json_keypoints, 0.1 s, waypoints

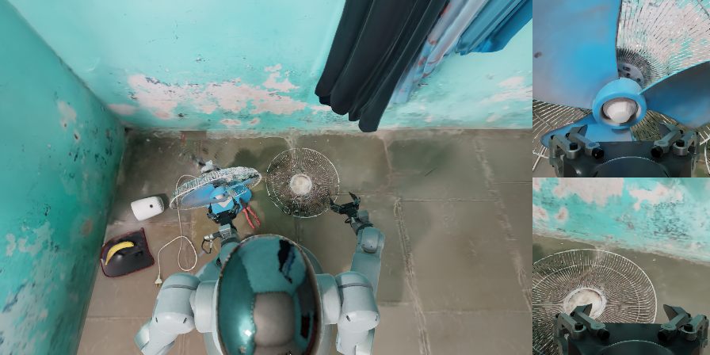R 415 -356 233, 78 17 -60, 25 -97 4, 97. L 371 197 325, 84 27 -48, 31 -95 1, 97. Camera 69 3 1450, 34 0 -94, -1 -100 0
{"right": {"points": [321.2, -376.8, 304.5, 400.7, -299.3, 230.4, 429.4, -412.2, 234.9]}, "left": {"points": [270.2, 165.2, 381.9, 388.6, 141.8, 325.2, 352.5, 252.7, 323.9]}}

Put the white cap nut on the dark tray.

{"left": {"points": [266.4, 161.0, 390.8, 385.1, 142.2, 332.8, 345.1, 251.8, 332.8]}}
